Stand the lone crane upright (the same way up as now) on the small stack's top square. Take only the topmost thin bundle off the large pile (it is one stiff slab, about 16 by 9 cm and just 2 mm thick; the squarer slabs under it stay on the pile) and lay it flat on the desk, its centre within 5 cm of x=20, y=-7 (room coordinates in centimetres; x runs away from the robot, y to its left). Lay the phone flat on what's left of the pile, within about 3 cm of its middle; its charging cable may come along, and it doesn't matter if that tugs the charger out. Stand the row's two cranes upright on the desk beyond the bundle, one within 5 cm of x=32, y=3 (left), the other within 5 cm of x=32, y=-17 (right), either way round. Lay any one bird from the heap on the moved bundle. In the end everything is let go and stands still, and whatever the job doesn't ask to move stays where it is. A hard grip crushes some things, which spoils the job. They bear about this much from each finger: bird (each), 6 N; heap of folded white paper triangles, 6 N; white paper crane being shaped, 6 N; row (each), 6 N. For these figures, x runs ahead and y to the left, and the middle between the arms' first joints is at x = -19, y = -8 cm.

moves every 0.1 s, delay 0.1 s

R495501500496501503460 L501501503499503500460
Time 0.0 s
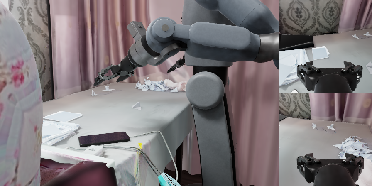C511 R541541607422561514518500598103e671490546 L467535463437554555566500575104e603504412

R489501501492502507460 L502502506498506500460
R481503503487503512460e492514509 L504506513495512501460e484485464
R476505504483504516460e490517512 L506508518494516501460e475481455
R476508505481504516463 L509511519493518500463
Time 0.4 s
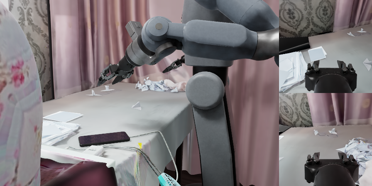C511 R533541607413549507520521596050e668496547 L468536468445557561577506564051e597501403

R476508505481504516476 L509510519493519500476
R475507505481505517490 L508510520492519501490
R475508505481505517500e479525505 L506509520492519501500
R474508505481503512500e481520514 L507508521493520501500e452488470
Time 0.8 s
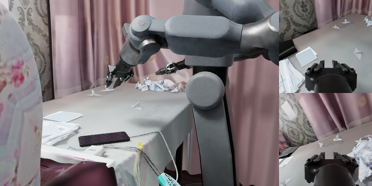C511 R522542608404526502516551585026e660506550 L471540477463564567591512539027e581496389

R474510504482500508500 L506508520493519501500e449486472
R465508504481496502500 L507509520493519501500
R458511505479493495500 L506508520493519501500
R453506507480492493500e468513562 L506508520492519501500
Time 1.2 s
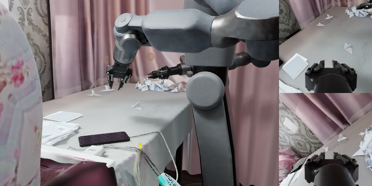C511 R508546610403523491511574567026e650514561 L474543486481570568598516511026e560491380

R453507506480491493500e465508564 L506508520492519501500
R459512505492494486500 L506508520493519501500
R462511507503498479500 L505508519493519501500
R463504501508497477500e477469577 L505508519492520502500e437481505
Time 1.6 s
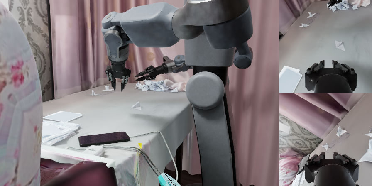C511 R492551613411541481524580555026e636514586 L478546495498577563597517481026e536486378

R463502499509496477500e463467575 L504508519492519502500e443493513
R465504500509496477500 L504508519492519502500
R465503502508497479500 L503506521493519501500
R468502504511504482500 L503505523494519501500
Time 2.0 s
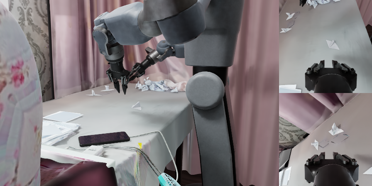C511 R478553613430570483546561564026e620505610 L481550503514585552587515453026e516487386

R473502506514511484500e448499515 L502505522494519502500
R473501497514513486500e445503507 L504506521493519501500
R474499499515513486500 L504506521493519501500e459504537
R473500498514513487500 L503507522493518501500e458497537
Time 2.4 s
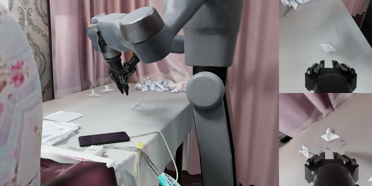C511 R468556617449585512570532563026e596505615 L484553513525589538570511429026e501495401

R473502500514513486500e429502489 L502507520492518502500
R474503501514514485500e426493487 L504507520493519501500
R474501505515514485500 L504507519493518501500
R480503503512512488500 L500505512494513502500
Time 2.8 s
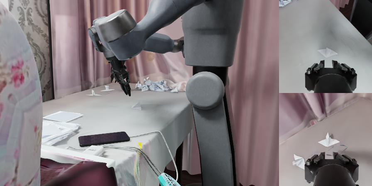C511 R458558616473589537586504551026e569502612 L487556521531593521548503412026e487493416

R485500509511509491500 L500503509497509501500
R493498512507505495500 L499502503498504500500
R497498507503501499500 Le495493503
R501501503
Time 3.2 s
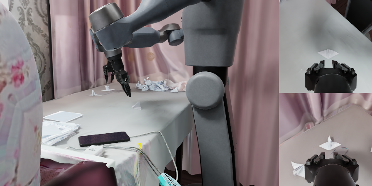C511 R454557618484587547590493544026e552487615 L487557523532594515541501409026e480489423

hold
hold
hold
R498501504 L503501502
R497502508 L506501503
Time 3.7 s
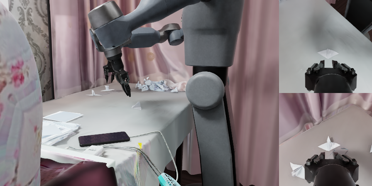C511 R454558618483587547590493544026e553487615 L487557523532594515541501409026e480488423

R492504520 L516504506e494491502
R487505529e492485503 L524506509e492489505
R487509534500502500500e490485502 L524512508
R488513536 L522518509
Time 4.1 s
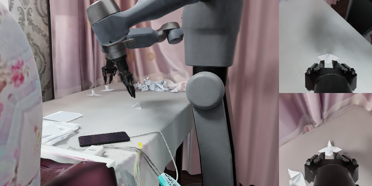C511 R449560627483587547589494544026e551485616 L494560526531594515542501409026e478486424

R493519526 L517520505
R496519516 L512518502e495493504
R497516509 L506513502e492487504
R499513507 L501509500
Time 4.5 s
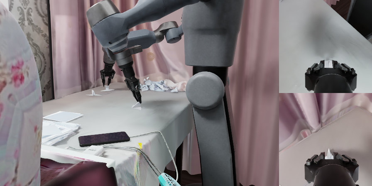C511 R447567635483587547590494543026e549484615 L499567528532593515541501409026e478486426

R500506504500500499482 L500505500500501500483
R501503502500500499482 L502503500500501500483
R500501500500500500488e497494501 L501502500500500500488e496492502
Re498494501 L502501501e496492502
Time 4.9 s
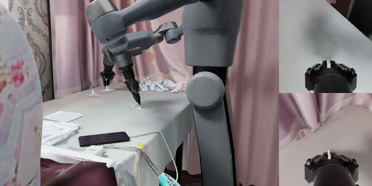C511 R447569636484587547590493543008e548485614 L499568528532593515541501409012e476484427

hold
hold
R501496499 L500498499
R501492497 L500494499
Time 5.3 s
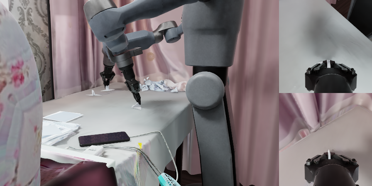C511 R447569636484587547590493543008e548483614 L499568528532594515541501409011e475483427

R503481492 L498485498
R505472487 L495476499e493480497
R507472480 L491474498e492475496
R509478475 L488476497
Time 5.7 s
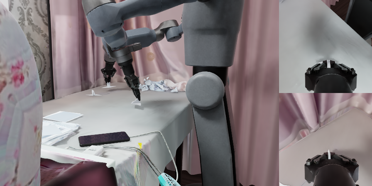C511 R450561632485587548590492543008e550481617 L497561527532593515541501409011e474478426

R507486479e501487507 L491484496
R504491486e498485506 L495490498
R501494497 L498495499e496488500
R500498499 L500497501e496489501
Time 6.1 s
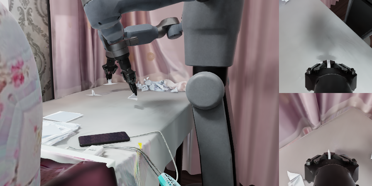C511 R452557625484587547590493544008e551478619 L495556526532593515541500409011e473474425

hold
hold
hold
hold
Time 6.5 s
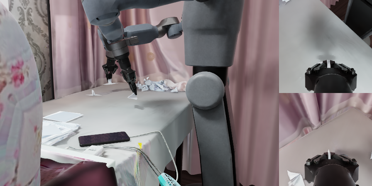C511 R452557625484587547590493543008e551478619 L495556526532594515541501409011e472472425

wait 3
R500499495500497500500 L497499499
R499498489500494500500 L495499497500499500500
R496497475500486500500 L487498494500495500500
R494495464500480500500e503489506 L482497491500493500500e501487488
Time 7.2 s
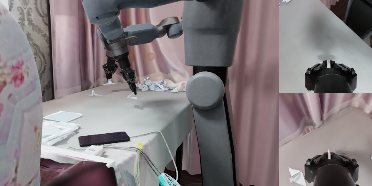C511 R452556622481587546587493549008e551477620 L494556525532593515542501409011e473471424

R495494454500476500500e503487507 L473495488500491501500e503484484
R494493451501473500500 L467495485500490501500
R494494449500472500500 L461494483500487500500
R495494449500473499500 L458493481500485500500
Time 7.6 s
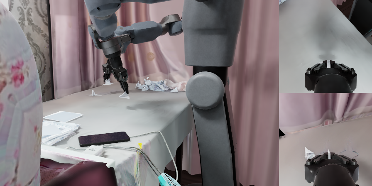C511 R449554602465587535561493579008e553473622 L481554519529593520555501417011e475466416

R495494450500473500500 L455493479500485501500
R495496449500473500500 L455494479500485500500
R496498451500474500500 L454495480500485500500
R495498451500474500500 L453497479499485501500
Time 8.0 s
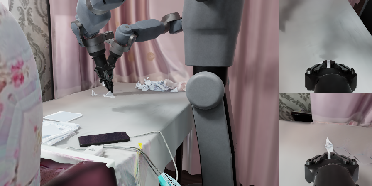C511 R447552582454587519527493596008e552471623 L463551511525593526571501430011e478464409

R495499449500473500500 L454499478499485500500
R495500450501473500500 L454501478500484500500
R495502451501473500500e482482493 L453503477500484500500
R495503451500474500500e479479491 L455505477500484500500
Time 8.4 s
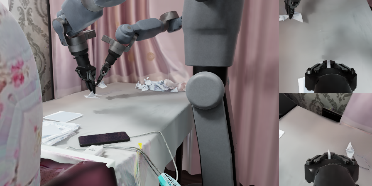C511 R445553564450587502492493599008e549468621 L447551504519594530583501444011e480463406

R494503456501475500500 L456506477500485500500
R495505455501474500500 L455507476499485500500
R495506454501474500500 L461514480499487500500
R494506456501475499500e470477477 L469520484500489500500
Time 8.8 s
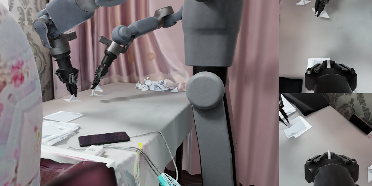C511 R443554541454586480450493586008e539461615 L427553494511594533593502464011e481463405

R494515462501479499500e469480474 L483525489500494499500
R492523471502484501500 L491525493
R496529486501492500500 L498521498
R498528495e489504487 L501517498
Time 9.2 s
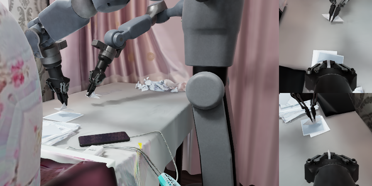C511 R441561527460587470431493572008e530457607 L423562492510593534595501469011e480466407

R499522502e492499490 L500513498
R500515502 L501510499
R497506502 L501506499
R499503501 L501503499
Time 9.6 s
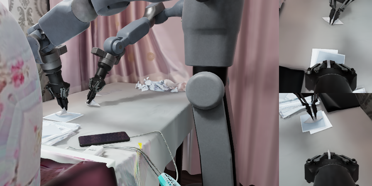C511 R440568528460587470431493572008e527458604 L423566491510594534595501469011e480468408

L501502500
L501502499
hold
hold
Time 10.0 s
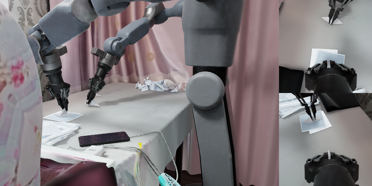C511 R440568528460587470431493572008e527458604 L423566491510594534595501469011e480468408

hold
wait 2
R500500500500500500520 L500500500500500500517
R500499500500500500520 L500499500500500500517
R500498500500500500514 L500498500500500500513
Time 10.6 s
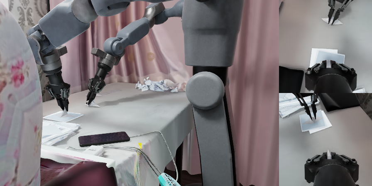C511 R440568528460587470431493572024e527458604 L423566491510594534595501469024e480468408

R499498500e496489496 L500498500
R500493500e496484497 L500493500
R498487501 L500489500
R499474501 L499476501
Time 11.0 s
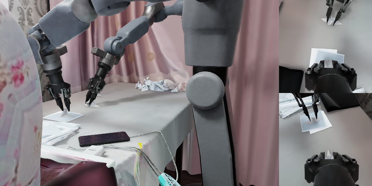C511 R440566527460587470431493572027e526453604 L423565491511594534595500469028e480466407

R500464502 L499466501
R497461521503495500506 L497461486499505502540
R497466540505491499506 L498463470497509504540
R494481561508489499500e509462507 L498475452495513505540
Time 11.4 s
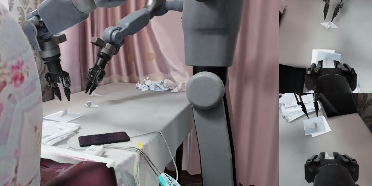C511 R441553534464588470426492566031e528444606 L423551484511595531593502463057e482462403

R493491567509487499500e506469502 L500487445493518506535
R494498570510486498500 L500495440492519506523
R492499571510486499500 L500495441493519506512
R491501571510487499500 L500498441493518506500
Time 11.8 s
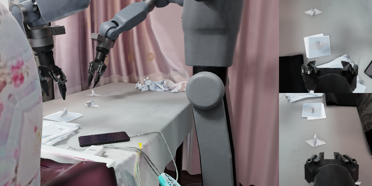C511 R440552561472593474413487547032e530435607 L422548461509598519579504439091e488457395

R493503569509487498500e501507502 L500500440493518506500
R492504567509487498500e500515503 L500502443493518505500
R493507565508487499500 L500503444493517505500
R494508554507490499500 L500504455495514505500
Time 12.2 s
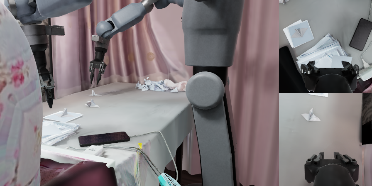C511 R439554587480596481404485525032e530437607 L422549437504600506560503420091e496454388

R495507546506492499500 L500504463496511504500
R496505530504494499500 L501504477497507502500
R497503521503497500500e500512501 L501503486498504501500
R498500509e502508503 L501501494
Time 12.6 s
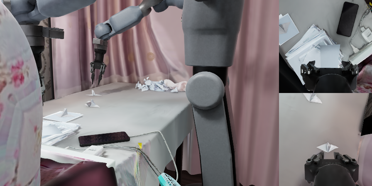C511 R438556600483598486402485515032e528441606 L422550426500600502551502414091e500453384

L501500498
hold
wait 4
R499502496 L500505499
R499504491 L500510499
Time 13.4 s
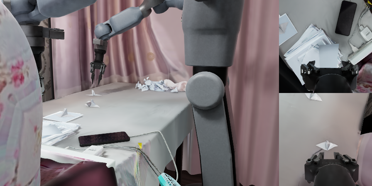C511 R437556601483597486402485514032e528443606 L422551425500600502549502413091e501453384

R498512482 L502521498
R498520474 L501529498
R499524479 L502527497
R498524488e496524495 L501521498
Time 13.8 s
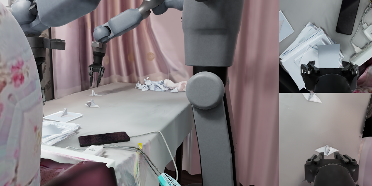C511 R436561595483598486402485514032e527445604 L422559425500600502549501413091e500454385

R500519496500500499500e499521498 L500515499
R505514496499500498500 L500513499
R513507497499500495500 L500507499
R520503495499500493500 L500503500
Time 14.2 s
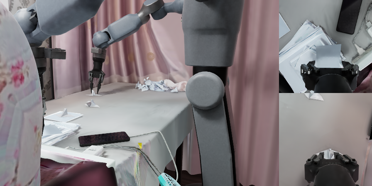C511 R438568593485598485402487514032e526452603 L423565425500600502549501413091e498455386

R523501495499500493500 L499501500500499500477
R526501496499500493500e506501508 L499501500500499500477
R525501497499500492500e507503508 L500501499500500500484
R525501493498500492500 L501501497499500500490
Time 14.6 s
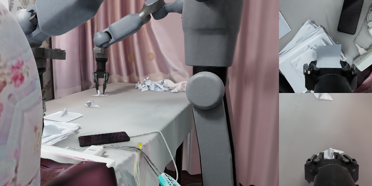C511 R448568592497599484401499514032e527451605 L422565426500600502550502413080e498455386

R520502494499500494500 L501501498499500500490
R515501497499500496500 L501501498500500500490
R507500498 L501494498
R503500499 L501486498
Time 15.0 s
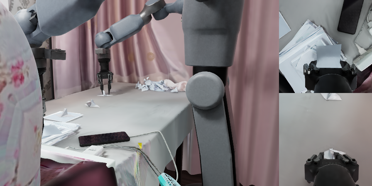C511 R454569590503598482401506514032e529452606 L423564424500600501550501413080e499455385

L499475502
L496467507
L495472507
L496480506
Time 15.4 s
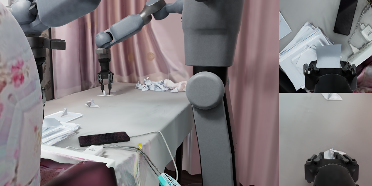C511 R455569590503598482401506514032e529452607 L423555423501600501550500413080e501454384

Re502505502 L497489506
Re502505502 L497494506
R500501498 L497496505
L497496505
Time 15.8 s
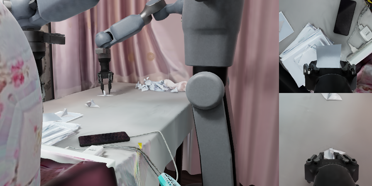C511 R454569590503598482401506514032e529452607 L423554424501600501550500413080e501453383

L497496505
L497496504
L498497504
L499498502
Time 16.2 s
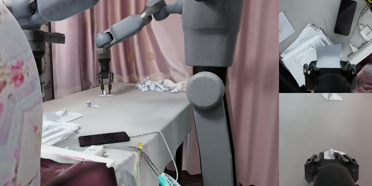C511 R455569590503598482401506514032e529453607 L423553424500600502550501413080e501453383

hold
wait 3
R498500499500497500493 L502500505
R496500497500493500493 L505500510
R494499494500491500495 L511499522500502499490
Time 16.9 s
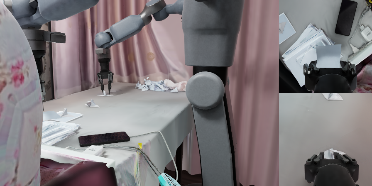C511 R454569589504598482401506509027e528453606 L423553426500600502550502413080e501453384

R495500495501492500500 L517499531499504499490
R497501498501496500483 L523498545500505500490
R499501499500498500483 L528498553500506500490
R500501500500499500488 L531498557500507500490
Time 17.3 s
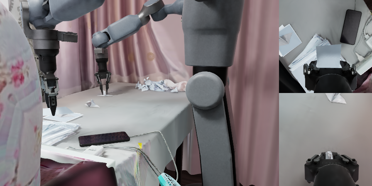C511 R452569588505598483400506502012e526454603 L432552442500600501546501411080e499454385

L532498559500507500490
L532498558500507500490
L532499558500507500490
R500495500e503501504 L532500558500507500490
